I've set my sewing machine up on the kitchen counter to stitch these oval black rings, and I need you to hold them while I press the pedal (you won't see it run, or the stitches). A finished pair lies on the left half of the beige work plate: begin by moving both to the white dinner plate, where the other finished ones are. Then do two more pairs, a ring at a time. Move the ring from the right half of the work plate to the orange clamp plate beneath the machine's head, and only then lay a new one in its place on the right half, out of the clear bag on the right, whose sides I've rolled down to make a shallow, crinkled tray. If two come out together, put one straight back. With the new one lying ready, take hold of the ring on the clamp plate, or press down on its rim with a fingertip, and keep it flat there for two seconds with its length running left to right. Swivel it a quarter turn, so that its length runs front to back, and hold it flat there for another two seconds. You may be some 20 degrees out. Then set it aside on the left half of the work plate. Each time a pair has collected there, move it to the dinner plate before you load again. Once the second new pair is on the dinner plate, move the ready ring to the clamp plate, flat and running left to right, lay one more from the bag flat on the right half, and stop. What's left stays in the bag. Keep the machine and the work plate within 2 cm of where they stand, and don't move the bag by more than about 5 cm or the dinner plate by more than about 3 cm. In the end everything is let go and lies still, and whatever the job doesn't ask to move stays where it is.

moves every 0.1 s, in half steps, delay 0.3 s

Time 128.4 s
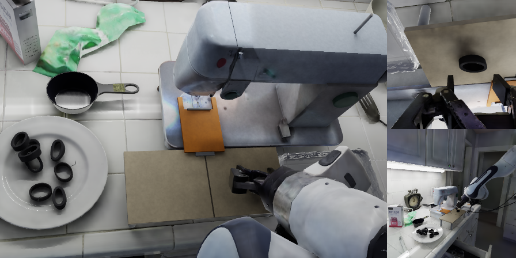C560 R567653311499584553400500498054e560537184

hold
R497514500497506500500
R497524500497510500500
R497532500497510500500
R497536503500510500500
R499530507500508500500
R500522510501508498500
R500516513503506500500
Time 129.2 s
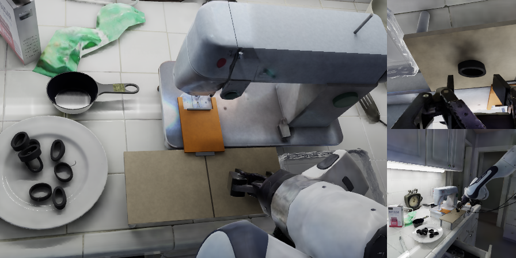C560 R567654309499585552400500499054e559537184

R500510513503506500500
R500510513503506500500
R500510513502506501500
R500508510
R498506512
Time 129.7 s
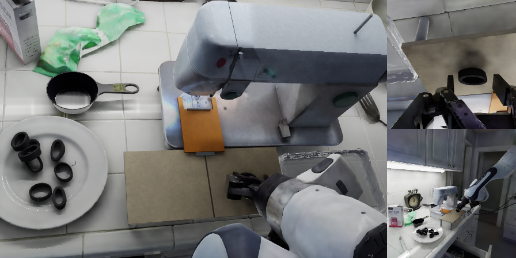C560 R567657309500585552400500500054e559538185

R500502510
R500500510
R499498507500500500460
R500498503500500500460
R502500501500500500460
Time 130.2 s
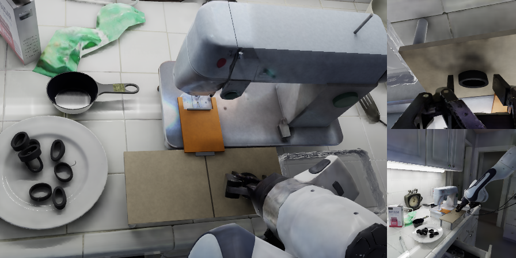C560 R567658310501585553400500502054e558538186

R501500498498500499460
R501500498498500499463
R501500498498500499463
R500480497498498499463
R500460497
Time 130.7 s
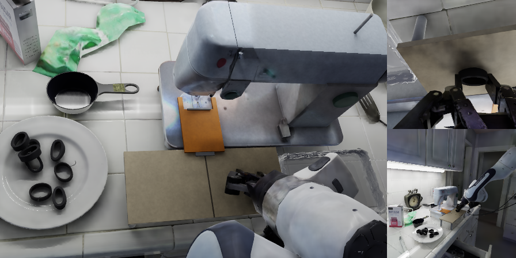C560 R566658311501585553400499503037e558539187

R486454504500494500490
R472452509499488502490
R434464531497476503490
R405474554496462502490
R389488570497454500490
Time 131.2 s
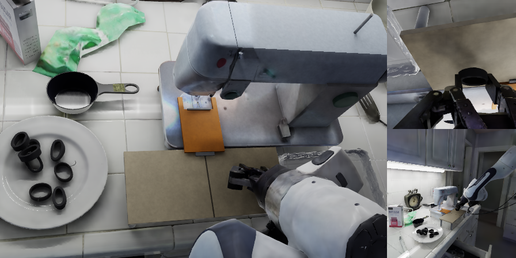C560 R566654313502584554400501502036e557539186

R393500581497454500490
R423518574498464499490
R448528564498472499490
R474532545498482499490
R486528533497488500490
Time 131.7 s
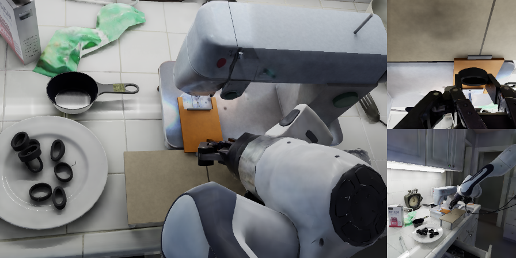C560 R549650322490585553402500482036e557540189

R492518519499492502490
R494508511499494502490
R493502505499494502490
R493498502499494502490
R494498501499494502490
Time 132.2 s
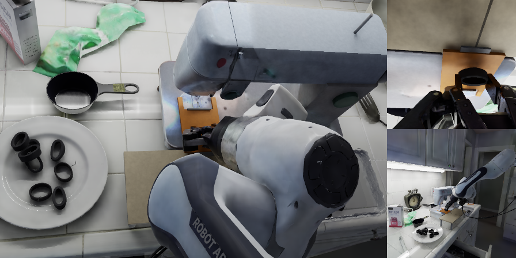C560 R545654329487585551403501475036e556546196

R496500499499494502490
hold
hold
R498504499
R498506499
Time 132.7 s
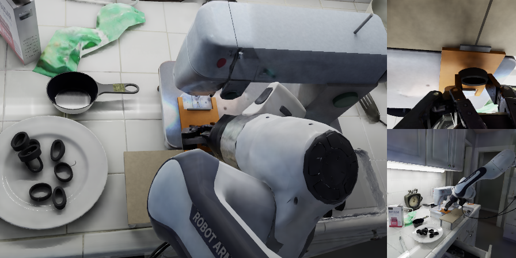C560 R544655330486585551404500473036e556546197

R498508499
R500508500
R502508501500500500518
R502506501500500500518
R502504501502500501518
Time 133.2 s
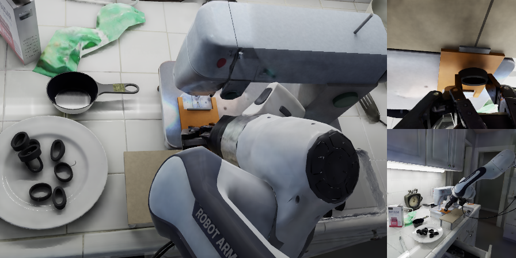C560 R544655329485585550404500472036e556546197

R502502501502500501511
hold
hold
hold
hold
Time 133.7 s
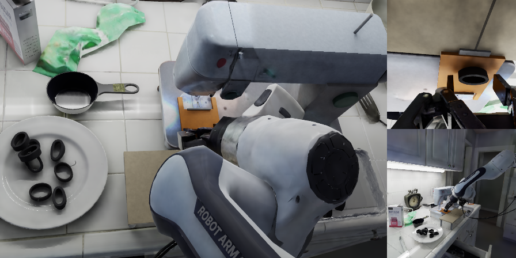C560 R544656329484585550404499471055e557547198

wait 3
R505480491
R506460479
R518458468498496496477
R532460454495492496477
R575472445489480491480
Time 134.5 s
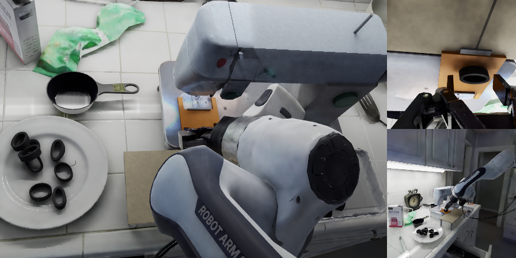C560 R544656330484585551404499472055e557547197

R613482440483470489490
R648486444477462487500
R662488449476458486500
R664486455476454486500
R661486463477452484500
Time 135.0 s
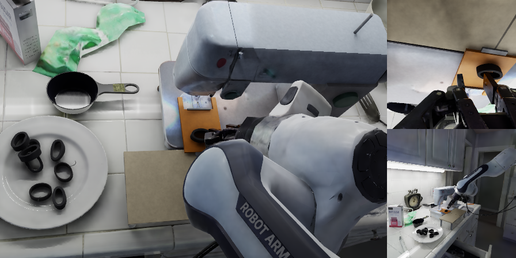C560 R555652327483587547407502463031e561544194

R660488467477452484500
R661492473477452484500
R660518477475452483500
R659542482475452480500
R629576486477456481500
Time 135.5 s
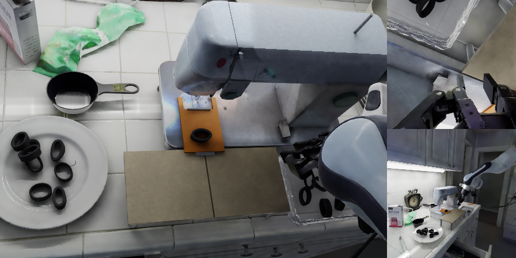C560 R587649320480593531421504438031e573544194

R601598489478460482500
R565592493480472486500
R543576494483480489500
R529548495489488491500
R523526493491492492500
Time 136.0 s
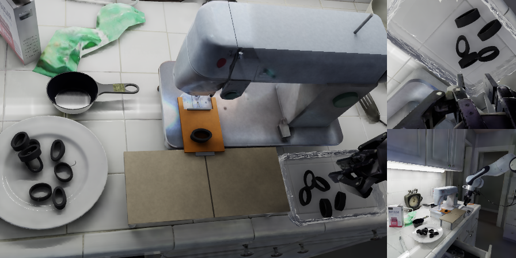C560 R612658316482597516442502419031e582551201

R520508491492496494500
R518498491492498494500
R514496489494500495500
R514496486494500495500
R514498486492500494500
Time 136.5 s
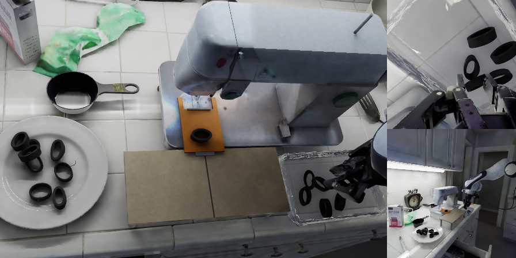C560 R615667317483598512447501415031e584558206

R513498484491500495500
R510498488493500497500
R506498492
R503500497
R501500498
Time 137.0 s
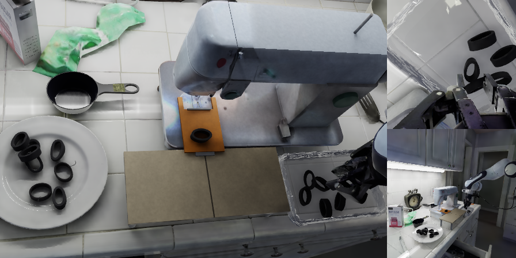C560 R616667316484598510448501414031e585558206

hold
hold
hold
hold
R496514502494504488505
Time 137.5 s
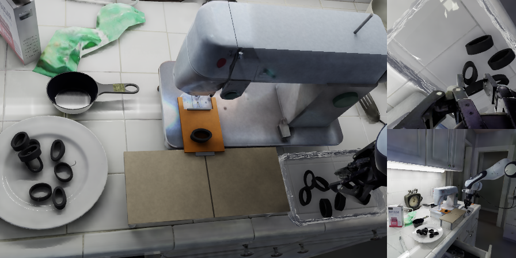C560 R617667315485598509448499415031e585558206

R492528501486506476505
R489532504484506475500
R485532509486504476500
R492522507491504485500
R503512503496502492500
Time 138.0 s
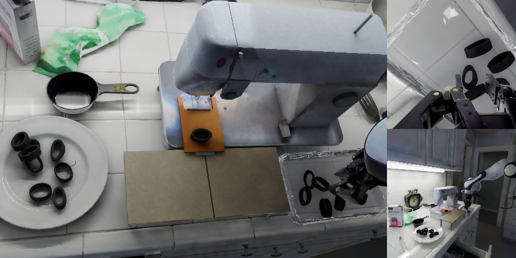C560 R617669315491600505446499416036e583559207

R510514500
R511520499
R508524499
R504528501
R503522505
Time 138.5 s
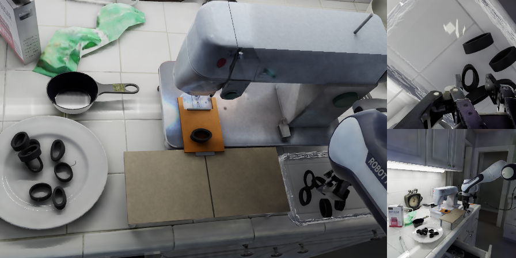C560 R614673316500600500445500417036e578562210

R504516508
R504508508
R504504508
R504502508
R504502508
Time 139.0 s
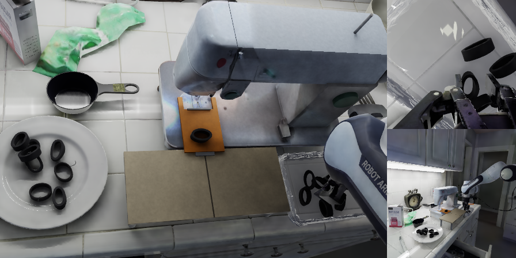C560 R615677314500600498445498417036e579563212

R502504507
R500504503
R497504500500500503464
R496502499500500503464
R496500499500500503467
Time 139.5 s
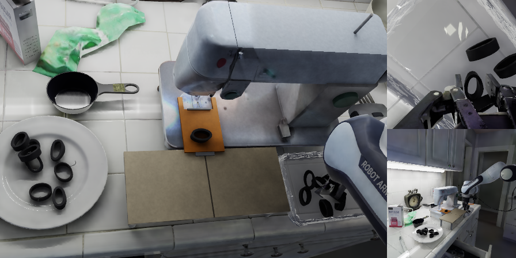C560 R616677316501600499444500417036e579564212

R496498499500500503478
R504496498500500500479
R513494497500500500479
R517494495
R518492497
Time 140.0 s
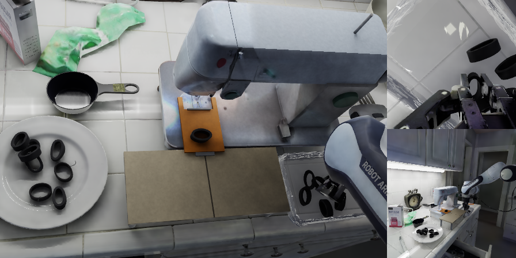C560 R616677316500600500444500417021e579564212

R513482497
R507472498
R501448498
R500428497
R499418492
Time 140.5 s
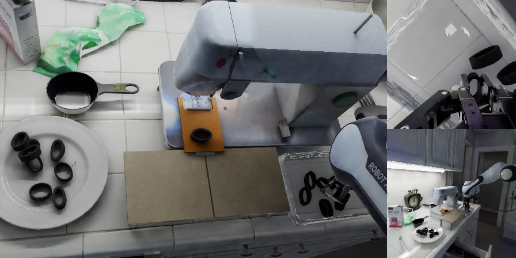C560 R618677315500600500443500418021e580563211

R500418487
R500440484494496501490
R502464481494496501490
R502482481493496499490
R504492483493496499490
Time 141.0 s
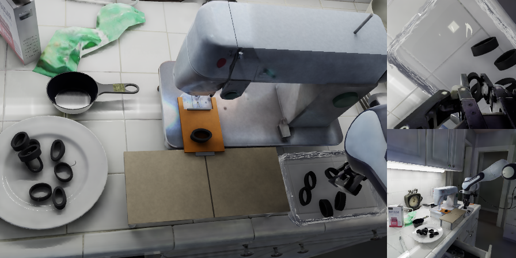C560 R618667317500600502443502418021e580561210

R503492484493496499490
R504492485496496499490
R503492490
R503492493
R501492493
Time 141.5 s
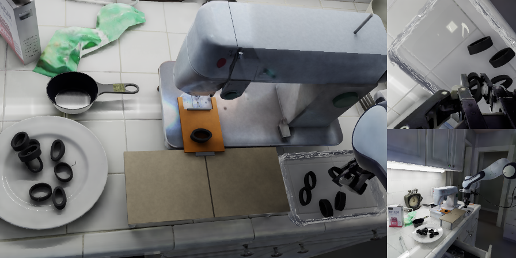C560 R618664316499600501443501418021e580559209

R501494496
hold
hold
R497504497
R497504497
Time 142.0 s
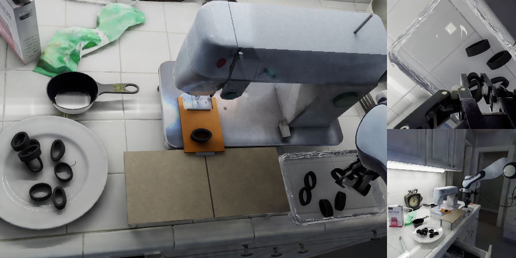C560 R619663315500600500445500417021e580559208

R497504497
R498504499
hold
hold
hold
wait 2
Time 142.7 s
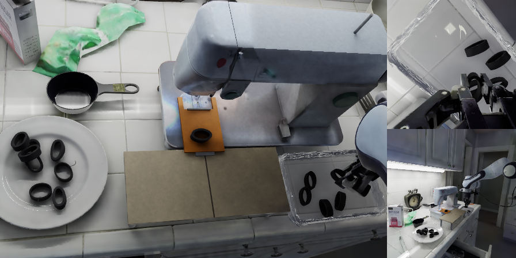C560 R618663315500600500445500417021e580559208

R490480500
R478460498
R446430484
R415406468498500499490
R379422436497500500490
R354446410
R335476418
R327496437498502499490
R335508478
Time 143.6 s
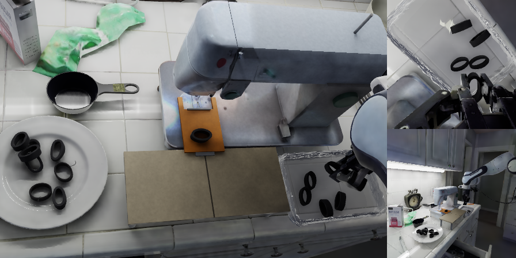C560 R606652313500600501447501415021e575551202

R346514509
R393524521
R433532526
R476536524503506500490
R498538522503506500490
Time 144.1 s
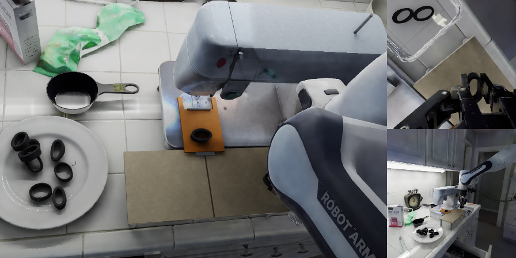C560 R574651305500600498449498414021e566543194

R504530521503506500490
R503522518503506500490
R501514518503506500490
R499508517503506500490
R499506517503506500490
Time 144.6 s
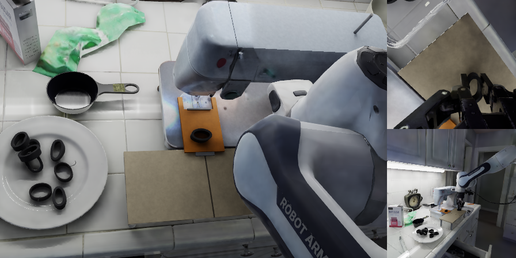C560 R568655306500600499449499414021e564544195

R499506517503506500490
R499510517503506500490
R500514516
R500514513
R501512511
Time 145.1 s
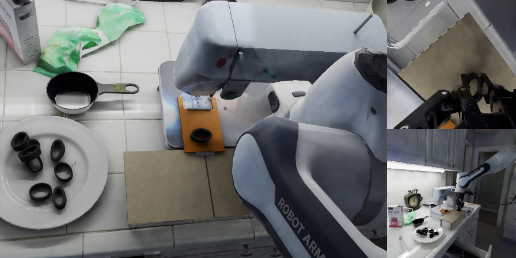C560 R568656306500600499449499414021e564545196

R500508510500502500514
R500506510500502500513
R500504510500502500513
R500502510502502501506
R500502510
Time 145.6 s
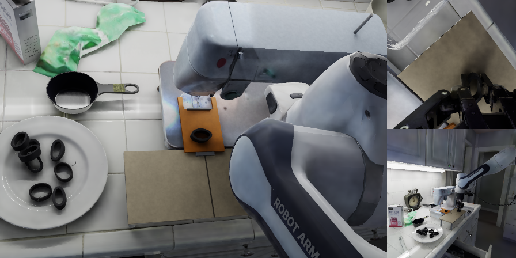C560 R568658307500600499448499415024e564545197

R500502510
R501502508
R499502507
R499500507
R498498506
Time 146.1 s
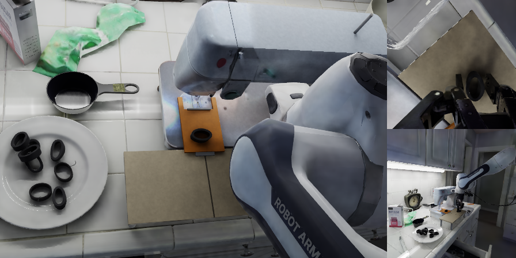C560 R568659307500600500448500415034e564546197

hold
hold
hold
hold
hold
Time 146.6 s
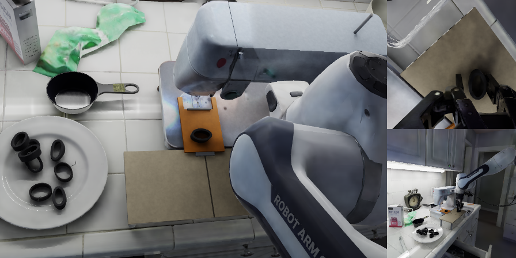C560 R568659308499600500447500415034e564546197

R501480496
R503460497
R488450506505506507517
R476446511510512513517
R436452531526526531514
R403462553539538547500
R387476563547546556500
R387486560549548557500
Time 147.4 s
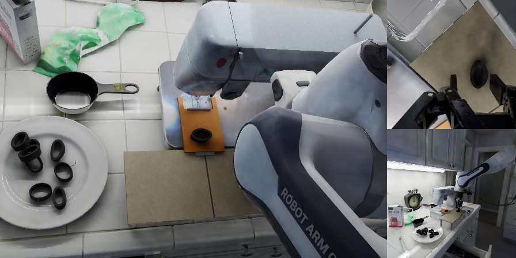C560 R567654311499600503446502416047e564545197

R415498545538540546500
R442506530526528531500
R475512518516514515500
R494516513509506508500
R503512505506500502500
